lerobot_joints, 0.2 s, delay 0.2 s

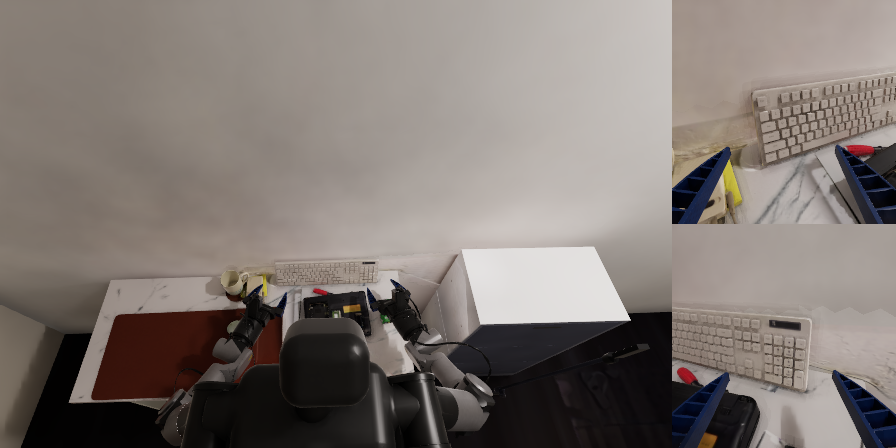R joints -8 -44 35 -77 146 19 102, 472 -243 121, 89 37 -25, 36 -93 -10, 101. L joints -7 35 -32 -77 -149 18 -94, 468 182 114, 89 -40 -21, -39 -92 9, 102. Camera -83 -38 1406, 56 -3 -83, -4 -100 1
{"right_j1.pos": -8.3, "right_j2.pos": -44.2, "right_j3.pos": 35.0, "right_j4.pos": -76.8, "right_j5.pos": 145.8, "right_j6.pos": 19.0, "right_j7.pos": 101.9, "right_grip.pos": 99, "left_j1.pos": -6.9, "left_j2.pos": 34.6, "left_j3.pos": -32.2, "left_j4.pos": -76.6, "left_j5.pos": -149.1, "left_j6.pos": 17.6, "left_j7.pos": -93.8, "left_grip.pos": 99}

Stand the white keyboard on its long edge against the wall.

{"done": true}
